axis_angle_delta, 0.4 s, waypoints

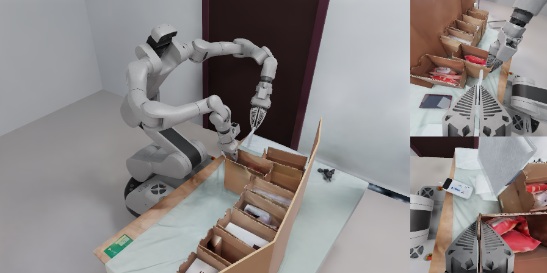R 444 -8 135, 7 29 -95, 100 0 7, 7. L 472 143 278, 11 -55 -83, -94 -33 9, 8. Base. Camera 1068 -1091 1144, -49 66 -57, 80 60 0

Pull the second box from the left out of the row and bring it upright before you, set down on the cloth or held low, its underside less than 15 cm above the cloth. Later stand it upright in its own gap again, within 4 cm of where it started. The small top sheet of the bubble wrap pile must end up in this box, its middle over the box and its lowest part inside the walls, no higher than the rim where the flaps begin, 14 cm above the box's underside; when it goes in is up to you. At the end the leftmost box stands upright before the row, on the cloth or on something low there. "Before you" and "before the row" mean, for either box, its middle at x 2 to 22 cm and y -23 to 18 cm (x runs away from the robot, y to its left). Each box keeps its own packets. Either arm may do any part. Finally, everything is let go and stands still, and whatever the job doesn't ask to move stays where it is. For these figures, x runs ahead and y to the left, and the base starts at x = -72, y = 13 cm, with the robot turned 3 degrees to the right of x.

right position: -4.8 -0.1 -0.1; rotation: -0.03 0.99 0.10 0.1; gripper: 0.0
left position: 0.4 -3.8 3.0; rotation: -0.19 0.21 0.96 18.7; gripper: 0.0
base: 0.0 0.0 0.0
